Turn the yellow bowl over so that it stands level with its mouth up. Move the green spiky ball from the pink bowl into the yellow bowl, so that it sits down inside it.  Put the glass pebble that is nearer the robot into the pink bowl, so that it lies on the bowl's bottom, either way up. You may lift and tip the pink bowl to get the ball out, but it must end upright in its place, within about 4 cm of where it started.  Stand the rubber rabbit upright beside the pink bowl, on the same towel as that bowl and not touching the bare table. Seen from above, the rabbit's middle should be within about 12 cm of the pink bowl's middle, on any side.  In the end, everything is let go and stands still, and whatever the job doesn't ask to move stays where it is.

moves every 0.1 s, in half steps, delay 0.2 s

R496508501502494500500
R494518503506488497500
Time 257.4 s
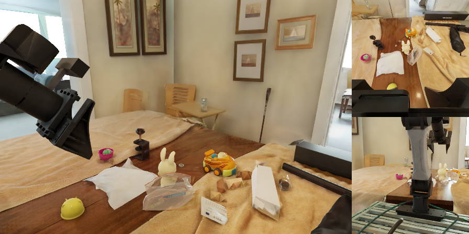C516 R451553359554567551568500427072

R484542503509474496500
R473574497510460498500
R459608500512442498500
R448622506515428495500
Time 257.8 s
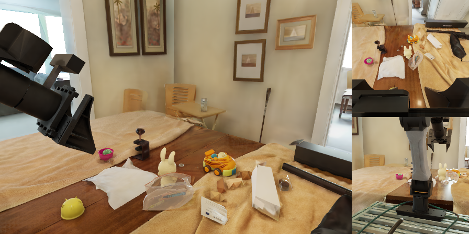C516 R452552361556558559572501431072

R437632510519416494500
R429630514521410492500
R425622515521412492500
R423618515521414494500
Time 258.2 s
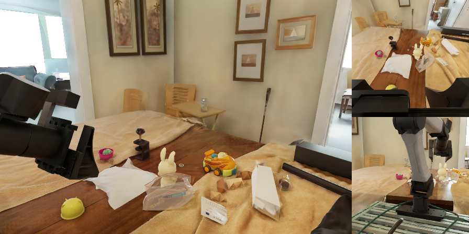C516 R450567361540546579589500455072

R429610512520422496500
R432598507520430498500
R440578504520440496500
R445566501518450497500
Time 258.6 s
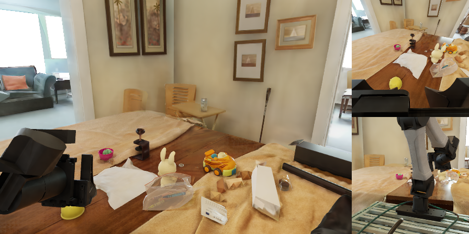C516 R444582363509535593600497491072

R455550499515462495500
R463540497512472498500
R469530496508480500500
R475528495505486503500
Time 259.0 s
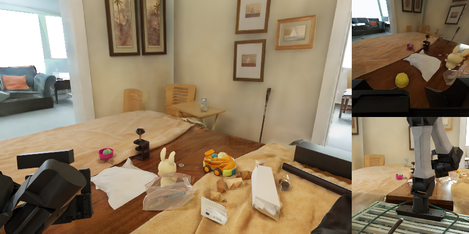C516 R439589364489527596599493514072

R480524494505490503500
R484524493503492504500
R484524493501494504500
R485524495501494504500
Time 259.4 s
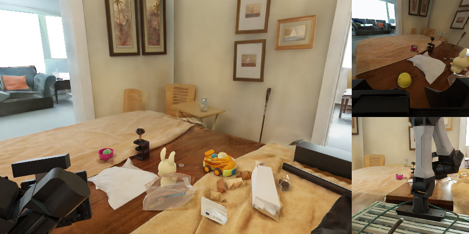C516 R437591365482524595597491520072

R489520496501496506500
R489520494499496506500
R489518494499498506500
R493514495
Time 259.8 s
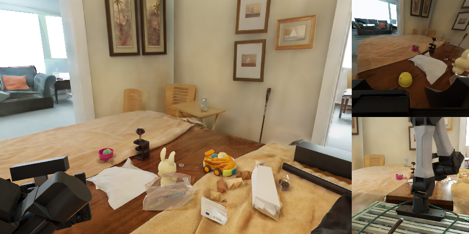C516 R437592364480524595597490522072

R493514497
R493514495
R493510495
R493508495
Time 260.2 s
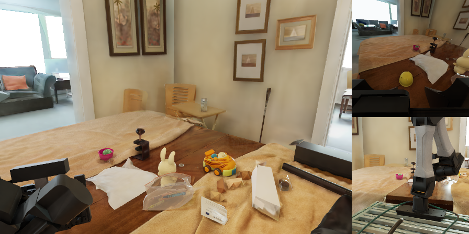C516 R436593364480523595597491523072

R493508497
R491508498
R493506497
R493504497
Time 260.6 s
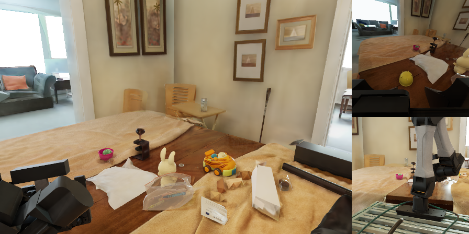C516 R436593364479523595597491523072

R498502498
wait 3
R494512513499494504500
R489522527497490507500
R485534546496482509500
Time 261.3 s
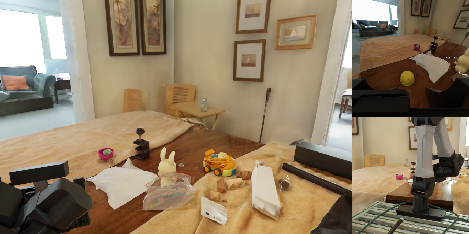C516 R435594364479523595597493523072

R482534565495474507500
R489528569497474505500
R494520571500476500500
R494512560502480498500
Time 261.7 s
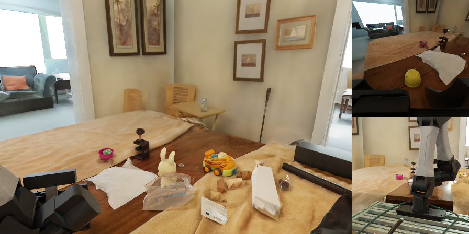C516 R431602369468525591594502533072

R494506554503482495500
R501498545503488495500
R505494538505490493500
R505494527503494495500
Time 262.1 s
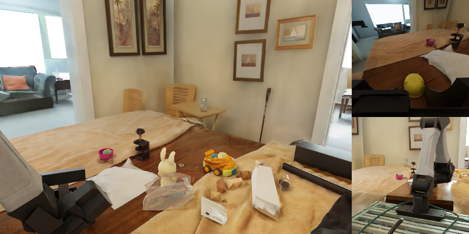C516 R428606377457525587590505543072

R509494523503496495500
R508494519501498496495
R510492518501498496495
R509494517501498496493
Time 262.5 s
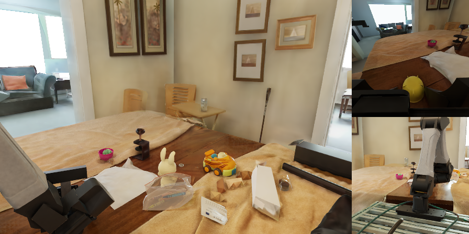C516 R427607379455524586589505545071

R509492517501498496493
R509494513501498496495
R506498509500500498493
R505500503500500498495
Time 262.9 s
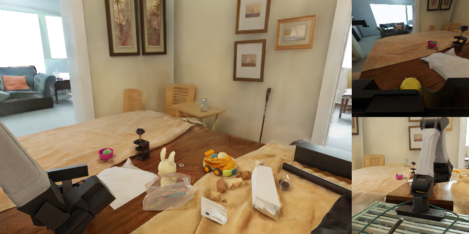C516 R428606380455524586589503546056

R502502500498500498493
R502502500500500498493
R502502500500500498495
R500502500500500498495
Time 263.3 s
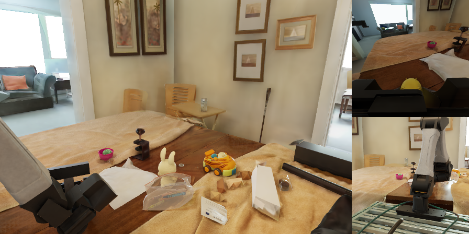C516 R428605381454524586589503546053

R502502500500500498507
hold
hold
hold
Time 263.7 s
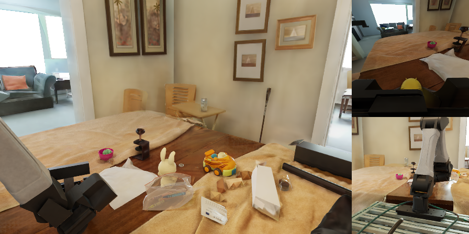C516 R428605381454524586589503546053

R502486500491502496500
R502472500482502491500
R501466496471500479500
R506462497465496468500
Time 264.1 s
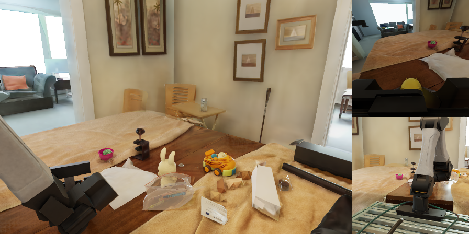C516 R428605381454527585588506546053

R518462498462492454500
R528464499459490447500
R527470495455488446500
R529476490453490446500
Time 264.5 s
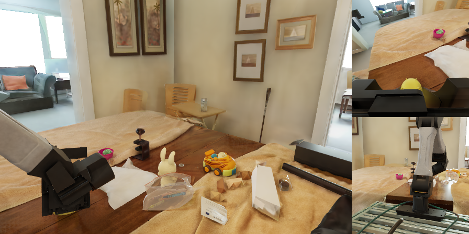C516 R425602379453551572587512548053

R528476486451490447500
R529474482449492447500
R529476484449492447500
R529482484449494449500
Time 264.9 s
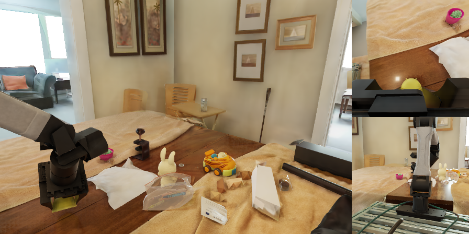C516 R425600377461579548584508554053

R527494480447498449500
R524502477444500452500
R522504475443502450500
R524500479447502449500
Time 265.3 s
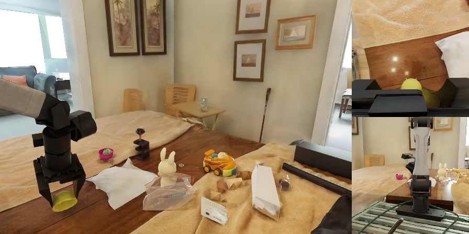C516 R426598375480596520580504560053

R525498481449502449500
R523496481449502449500
R521496484453500450500
R520496486458500453500
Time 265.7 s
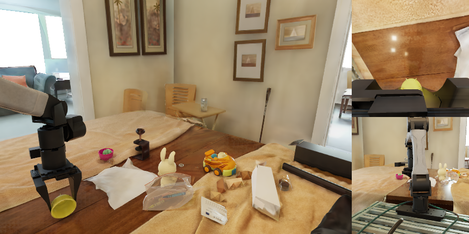C516 R427599372503599488577505563053

R518500488465502458500
R517506493472502461500
R511512496479504467500
R507514496482504473500
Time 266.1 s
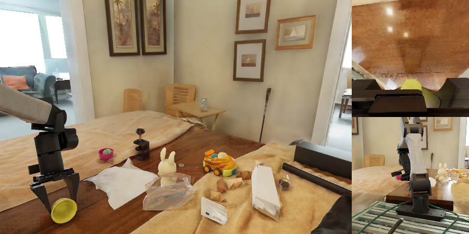C516 R428601370525590464575505566053

R506510497490506480500
R504508497493506485500
R500502498498506490500
R498502498501504496500
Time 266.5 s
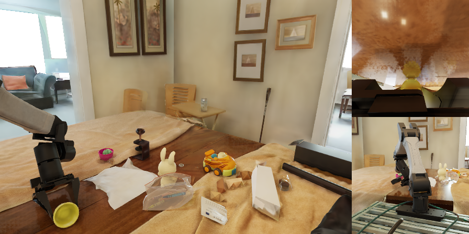C516 R430603369537581454575503566053

R498502498504504497521
R496504499502504500521
R495504497502506500513
R493504497502506502500
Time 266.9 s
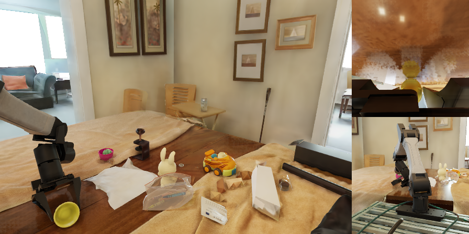C516 R430603369539579453575502566068

R496504499
R496504499
R496504499
R496504499
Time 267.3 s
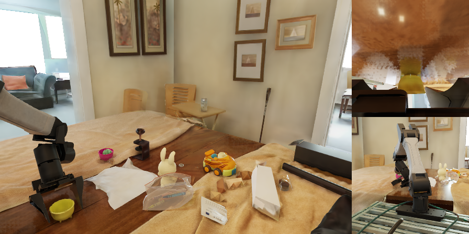C516 R430603369539579453576501565075

R498504498
hold
hold
hold
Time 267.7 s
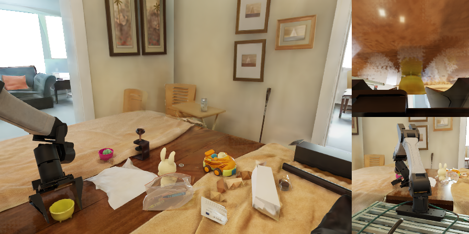C516 R429603369538580453577501564075

R503480504508500498500
R504460509515500495500
R507436515527502495500
R512414522541504492500
R526410528555512491500
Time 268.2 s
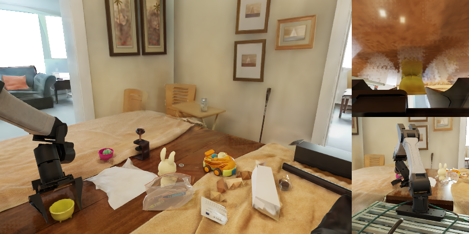C516 R429603369538580454577501564075

R538422525562522494500
R553442520567534497500
R559452519571540500500
R560456517576544503500
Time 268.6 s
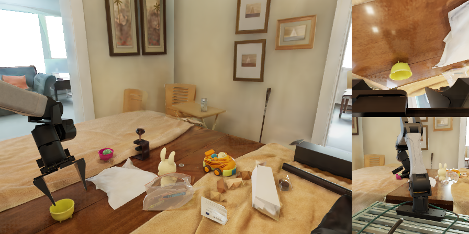C516 R434592375539589475581480556075

R555458512576544505500
R553462508577544507500
R549466509575542510500
R545468510575542510500
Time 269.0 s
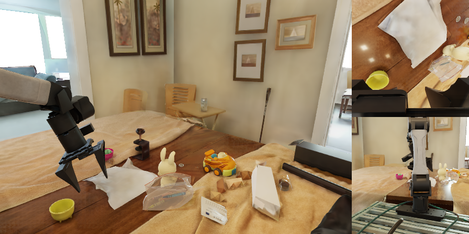C516 R447586381538592507590461522075

R545466512576542512500
R543466512578542511500
R543466512578544511500
R536470507574542512500
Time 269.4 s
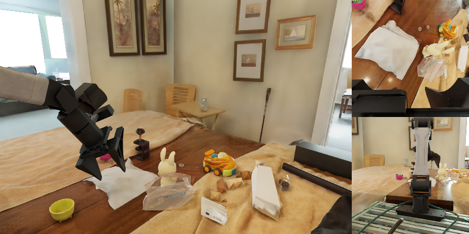C516 R459582386543582537590460483075

R532472506570538513500
R527476505562534514500
R527480505558532513500
R528486509551528510500
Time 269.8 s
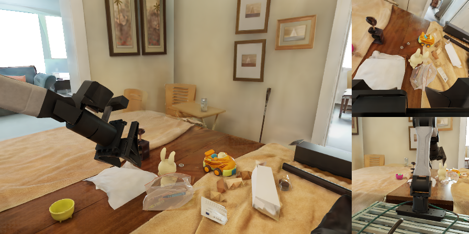C516 R469577390553563557583475450075

R528496509545526512500
R529518515531520512500
R532546520517514513500
R528564519505510513500
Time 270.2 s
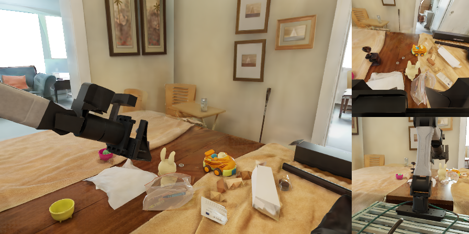C516 R477572395561544566575493434075

R530548519502506508500
R530508517506504499500
R527486515507504495500
R520482506505504495500
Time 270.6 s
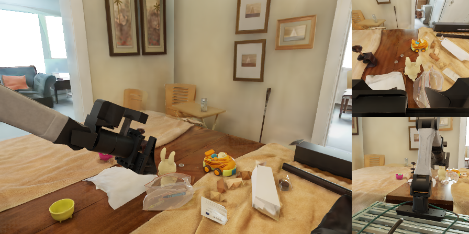C516 R480584398560548564573500431075

R514488499
R512492498
R512490498
R512490498
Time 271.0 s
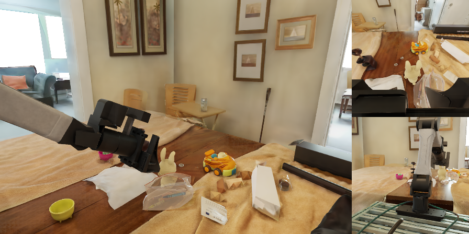C516 R481583400561546565573501431075

R512490498
R511490496
R507494496
R506498497
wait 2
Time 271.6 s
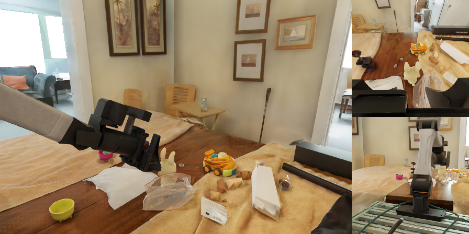C516 R482582400561545565572501431075

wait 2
R503502504491502498500
R506502509483502495500
R509506517470504494500
R508510521461504489500
R503512526461502487500
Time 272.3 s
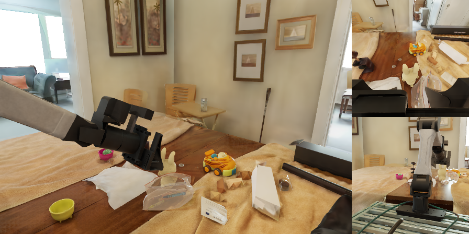C516 R485582400563548561571498429075

R502510522463502487500
R511514516469502488500
R517518515475502489500
R522526516482500493500
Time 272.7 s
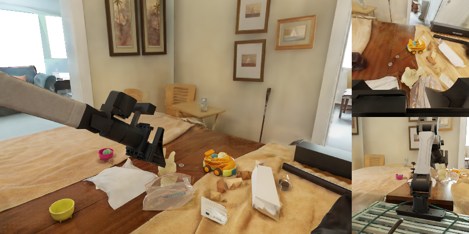C516 R486583404566555551569483430075

R520532518485498497500
R518534521489496498500
R520532518492496500500
R518530517494496499500
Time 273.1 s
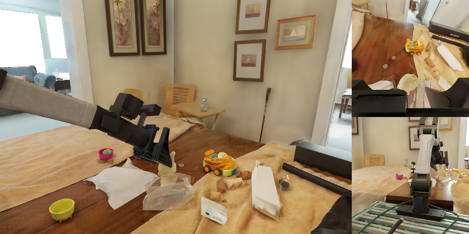C516 R491586407568556546567476430075

R516528517494496499500
R512522510494496501500
R509518506494496501500
R502512502494496501500
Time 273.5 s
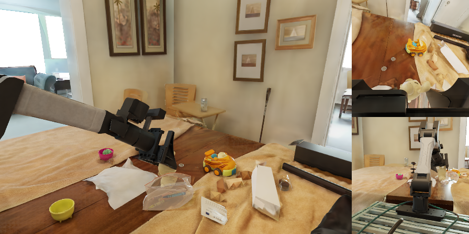C516 R494590411568556546567475430075

R500510498
R496510499494496501495
R496512499494496501495
R494512499496496501490
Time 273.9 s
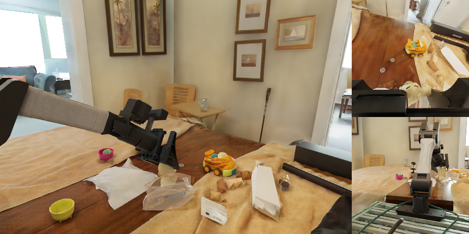C516 R496590412569556546567475430073

R493512497494496501490
R493512497496498503490
R493512497496498503490
R493512497496498503495
